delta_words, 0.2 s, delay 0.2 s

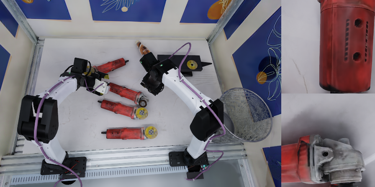R 112 782 367, -8 99 12, 79 14 -59, 39. L -118 843 411, 64 72 26, -25 51 -82, 67. Camera 925, 8 91 40, 100 -9 0

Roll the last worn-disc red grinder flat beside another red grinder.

R right 0 open 1 L left 1 down 6 near 2 tipaway 1 cw 2 tipright 2 close 1
